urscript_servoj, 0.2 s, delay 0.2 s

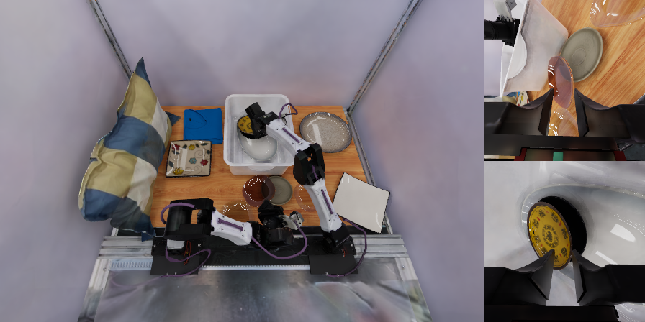R joints 31 144 133 -51 27 101, 542 -30 78, 60 -17 -78, -79 -30 -54, 34. L joints -92 105 53 8 -62 10, 144 -65 88, 87 -35 -34, -48 -48 -74, 34. Camera -168 54 963, 51 -1 -86, 0 -100 1
servoj([0.5466, 2.5143, 2.3252, -0.8912, 0.4753, 1.7569]) # right
rq_move(157) # right
servoj([-1.5988, 1.8395, 0.9200, 0.1317, -1.0849, 0.1809]) # left
rq_move(155) # left

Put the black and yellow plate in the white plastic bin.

servoj([0.5415, 2.4571, 2.2783, -0.9568, 0.5232, 1.7573]) # right
rq_move(155) # right
servoj([-1.6132, 1.8606, 0.9404, 0.1331, -1.1284, 0.2133]) # left
rq_move(156) # left
